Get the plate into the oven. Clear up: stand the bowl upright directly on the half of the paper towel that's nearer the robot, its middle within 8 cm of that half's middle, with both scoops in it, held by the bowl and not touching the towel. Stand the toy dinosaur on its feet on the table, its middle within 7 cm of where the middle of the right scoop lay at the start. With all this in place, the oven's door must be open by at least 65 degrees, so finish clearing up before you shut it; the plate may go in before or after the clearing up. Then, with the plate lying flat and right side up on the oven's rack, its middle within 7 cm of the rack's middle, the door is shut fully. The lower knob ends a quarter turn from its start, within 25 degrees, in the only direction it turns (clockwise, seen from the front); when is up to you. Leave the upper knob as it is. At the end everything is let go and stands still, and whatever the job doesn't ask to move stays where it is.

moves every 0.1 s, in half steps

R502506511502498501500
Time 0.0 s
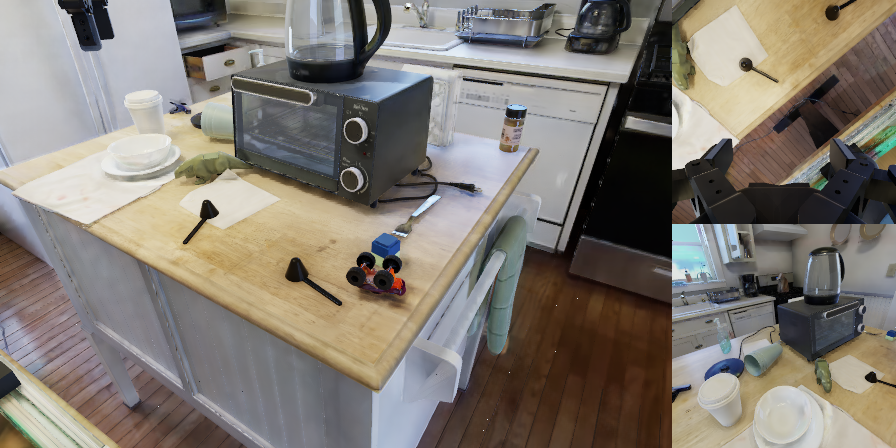C533 R427523394499600497526498404085

R510524544507490505500
R518550595512480508500
R521586653521468514500
R513624706528456518500
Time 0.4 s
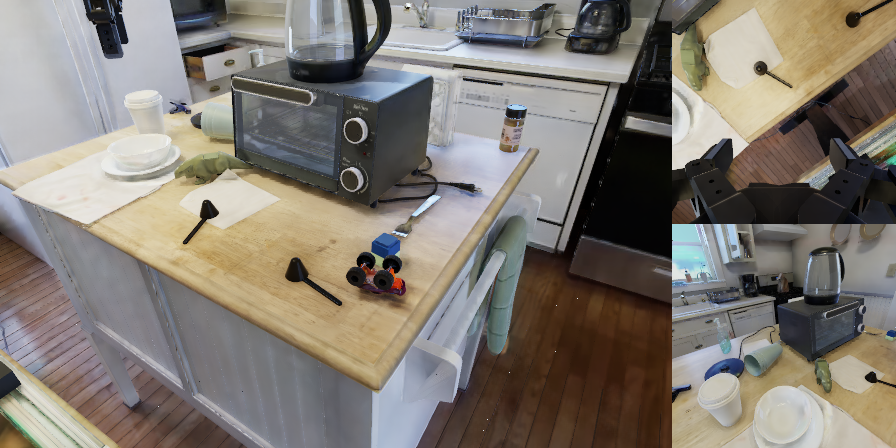C533 R429527404496600502533503406085

R507608674524462515500
R488638701528454518500
R460664719531448521500
R460638677526458517500
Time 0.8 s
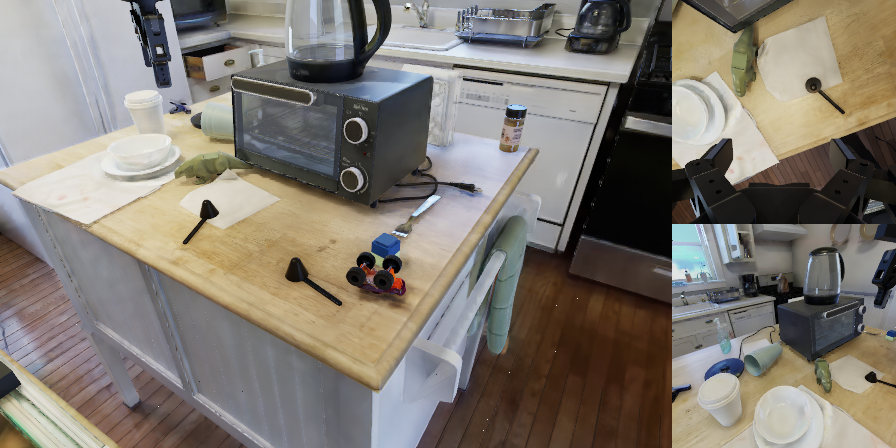C533 R429542428488598513549517415085

R433664693529452521500
R406680692530450523500
R416646651525460519500
R396658646525456519500
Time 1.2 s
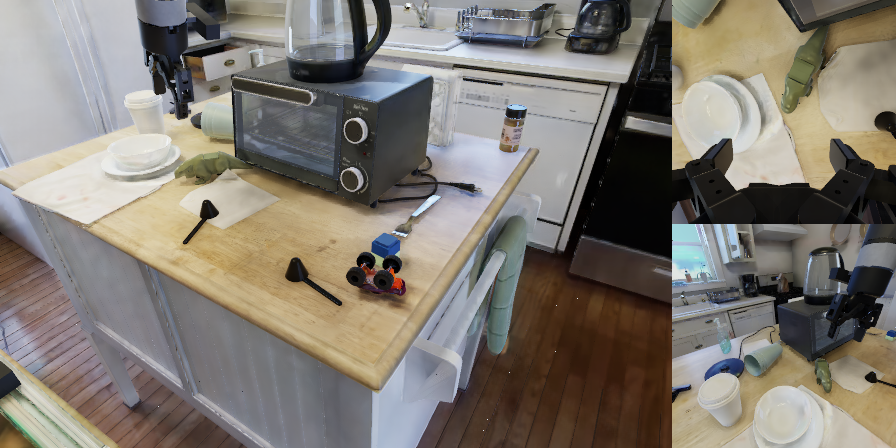C533 R421561451477595521562531428085

R385656630525458519500
R385648613523460519500
R398622585518468515500
R426586555513478511500
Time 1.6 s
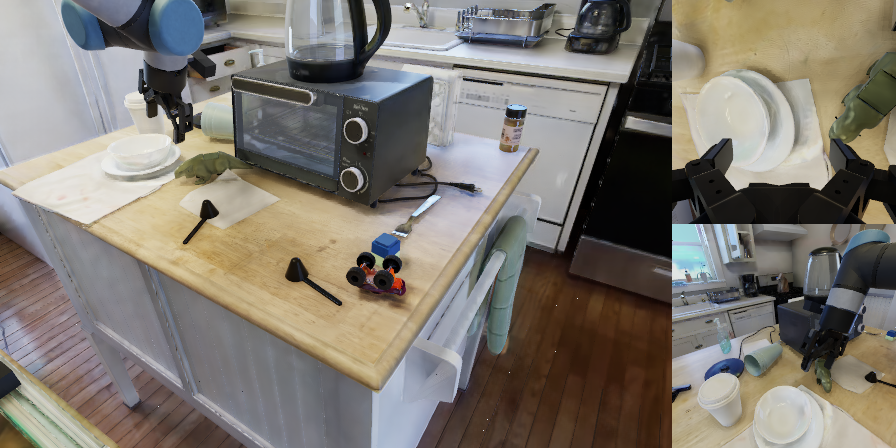C533 R409578465467591526570542443085

R452554530506488506500
R472532514502494505500
R484518503
R490512499
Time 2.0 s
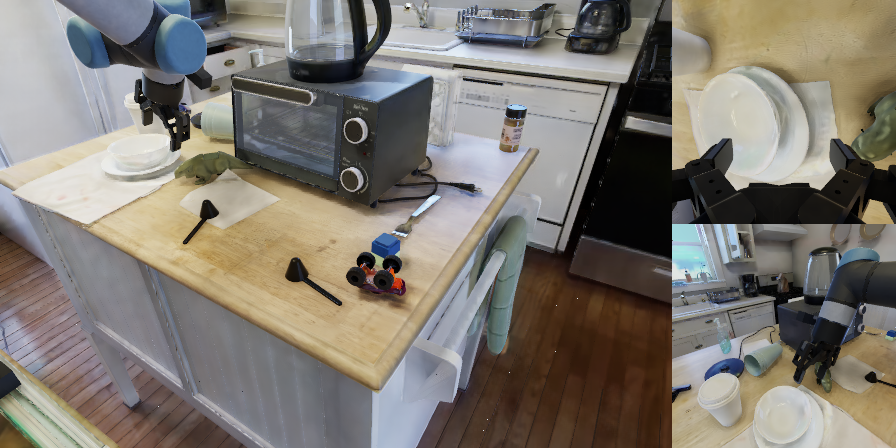C533 R405582468464589527571545446085

R492508497
R495506496
R497504497
hold
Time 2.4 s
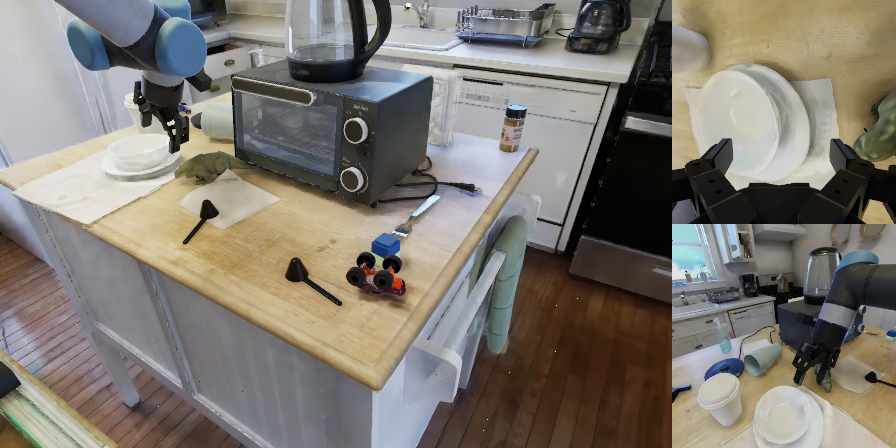C533 R405583468463589526571545446085

hold
hold
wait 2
R496510505500500500460
R491520507500500500460
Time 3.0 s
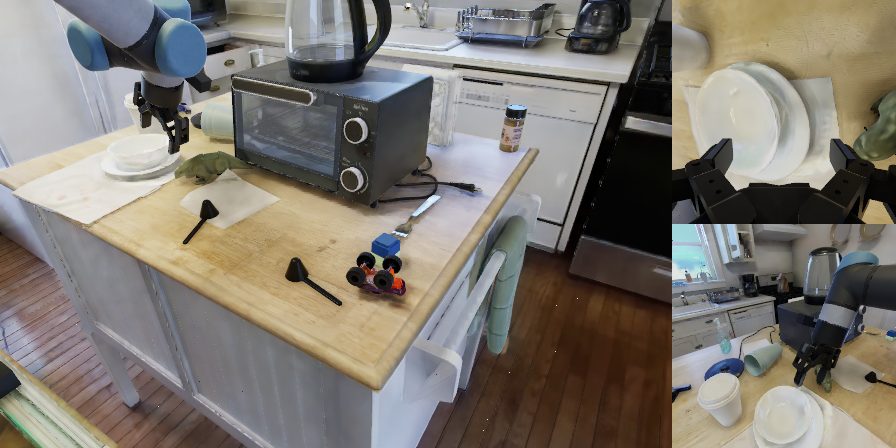C533 R404583467463589526571545446085

R485530512501500498460
R483536513
R480540514501500498460
R480542514500500500472
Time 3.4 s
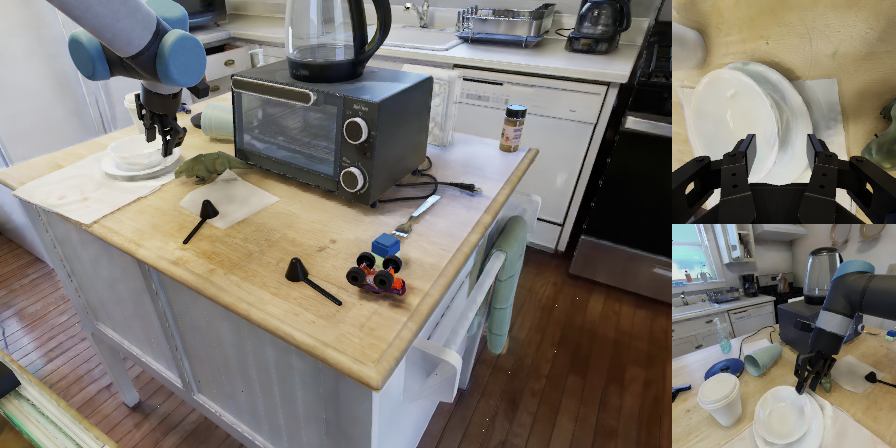C533 R402587469464589526572545446045

R480542516500500500485
R483538513500500500485
R488526511
R491516507
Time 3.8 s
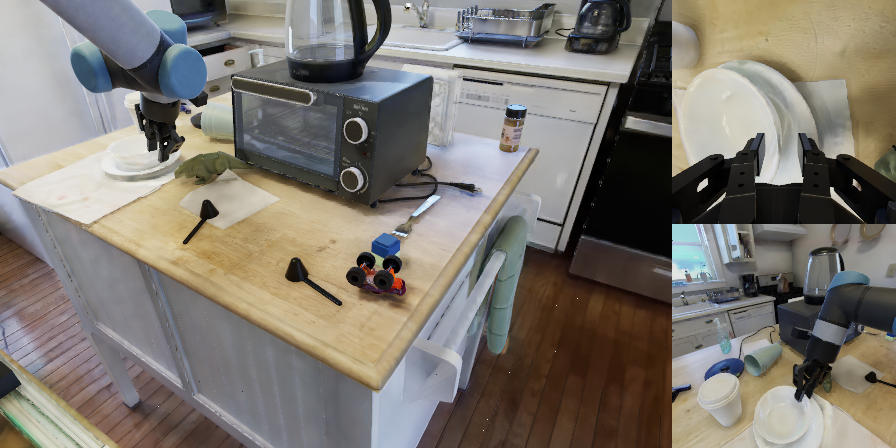C533 R400592470463589526572545447030

R494510504
R497504503
hold
hold
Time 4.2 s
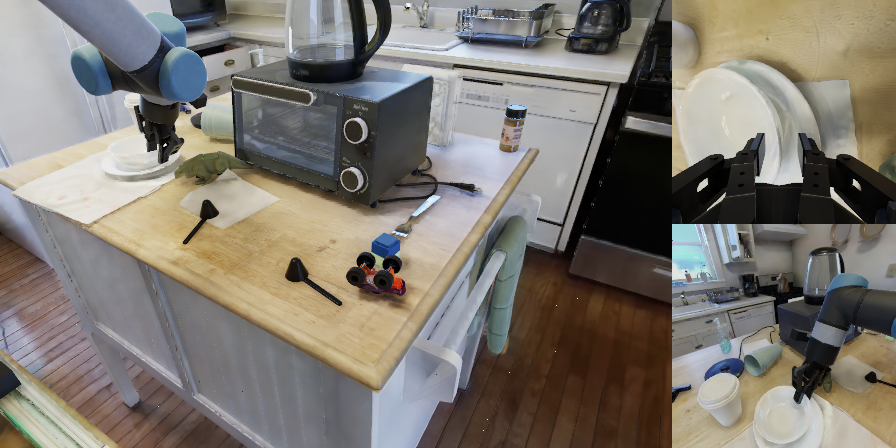C533 R400592471463589526572545447030

R500502500500500500470
R502500501500500500470
R502500501500500500470
hold
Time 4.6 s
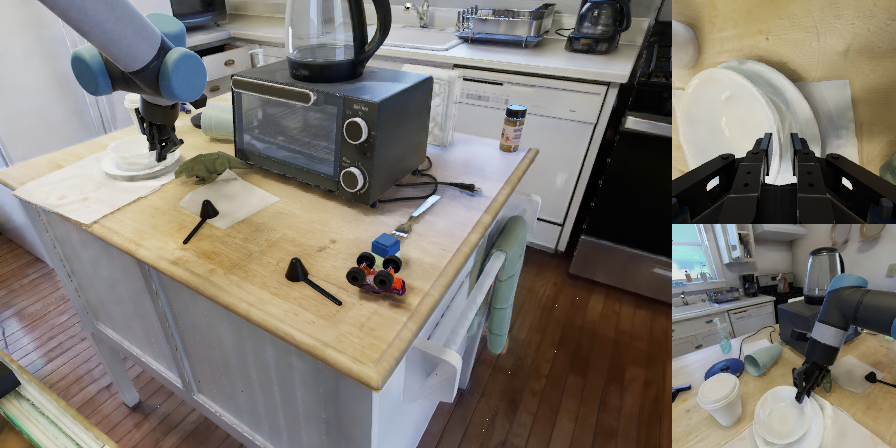C533 R400593471463589526572545447011

R502500501500500500483
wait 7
R500488500
R500476500
R500464500
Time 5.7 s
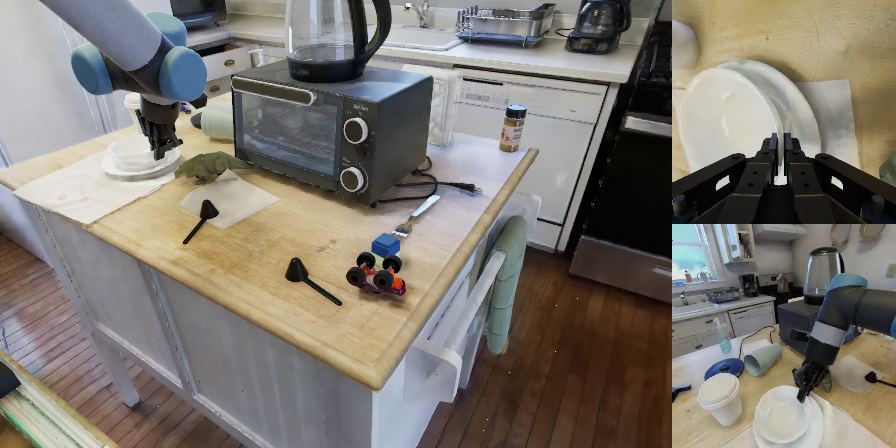C533 R400592471463589526572545446004

R500454500
R500448500
R502444501
R501444503
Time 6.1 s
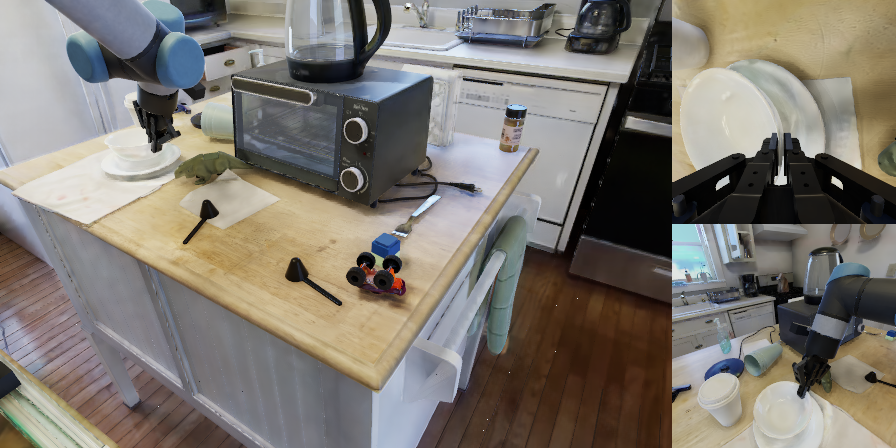C533 R400587471463589525571545446004

R501442503
R501452503
R499462502
R499474502
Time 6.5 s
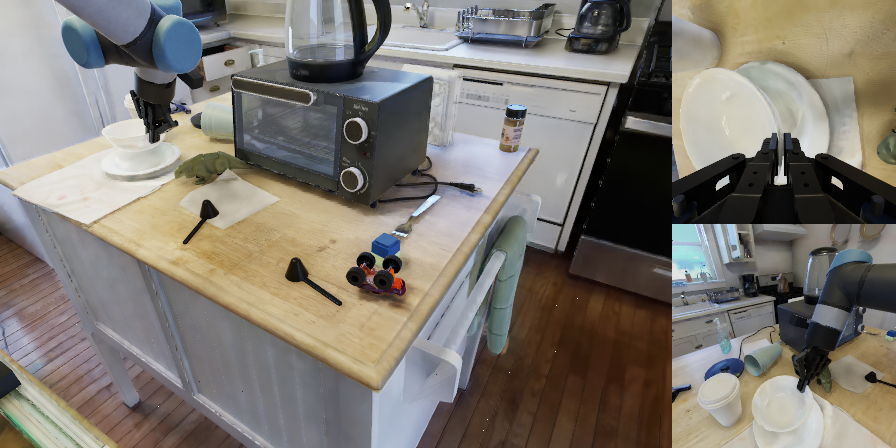C533 R400582471463589525571545446004

R499482502
R499488502
R499490502
R499492502
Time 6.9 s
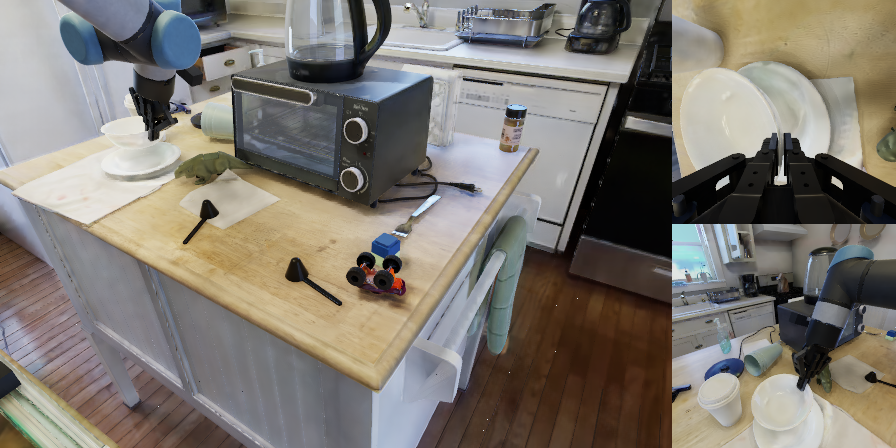C533 R400581471463589526572545446004

R500494500
hold
hold
hold
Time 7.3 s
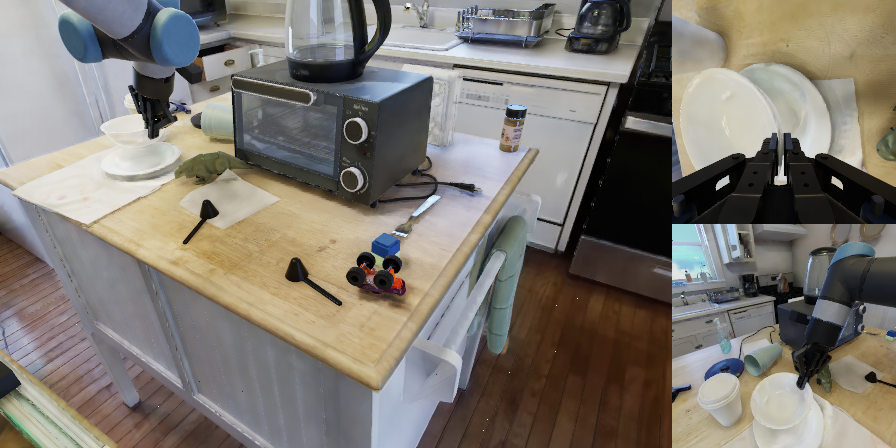C533 R400580471464589526572545447004

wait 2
R455504478500484500496
R357506425500450500496
R269508365500416500496
R290508374500424500496
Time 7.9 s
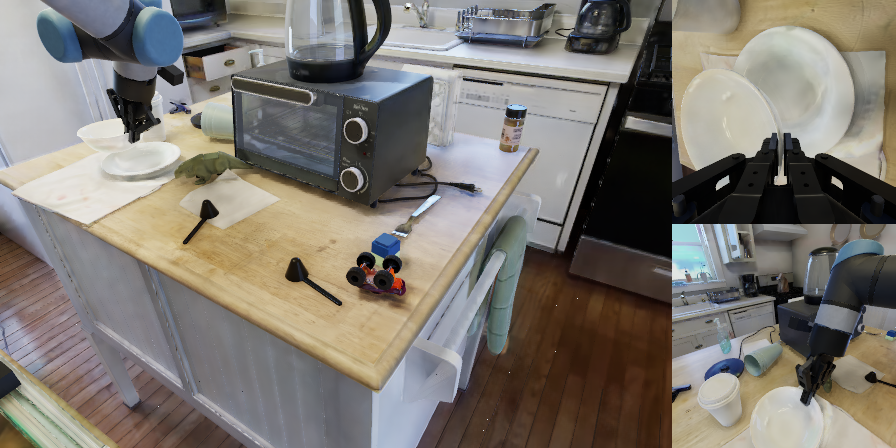C533 R387580464460589520579545459004

R302508368500426500496
R368506405500450500496
R416506437500466500496
R454504463500482500496
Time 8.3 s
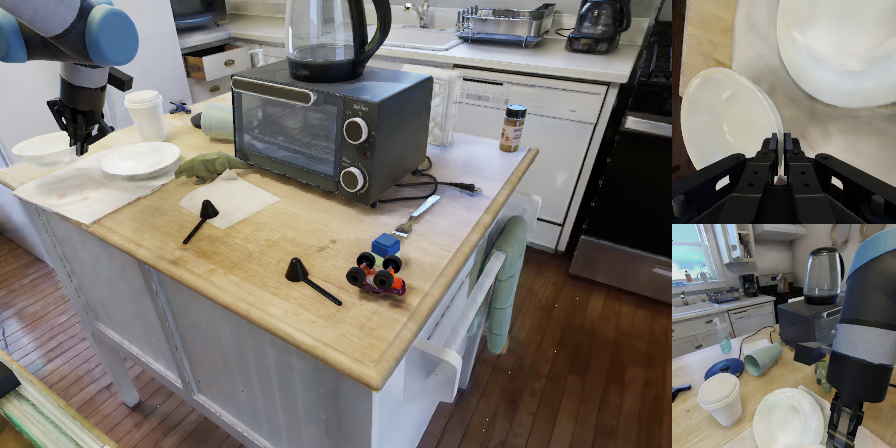C533 R368581452456589510587545479004

R477504481500490500496
R489502490
R494502494
R497502497
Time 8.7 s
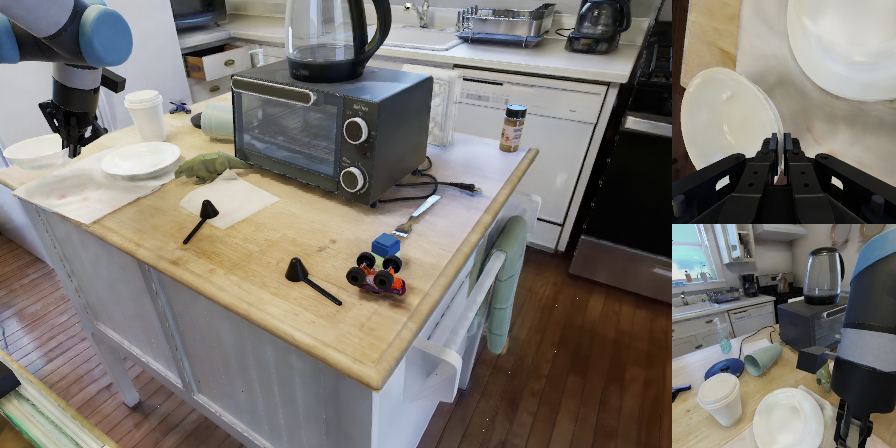C533 R366581450456589509587545482004

hold
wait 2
R502512501
R502524501
R502536501
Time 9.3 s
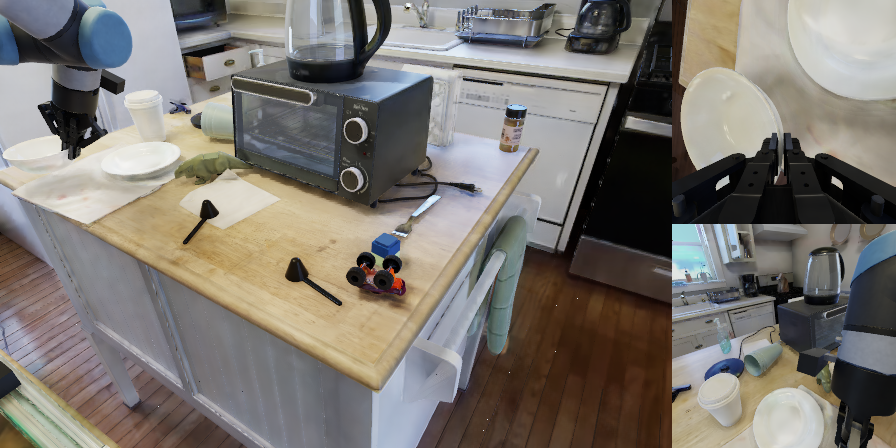C533 R366582450456589509588545482004

R500544500
R500548500
R502550501
R502552501
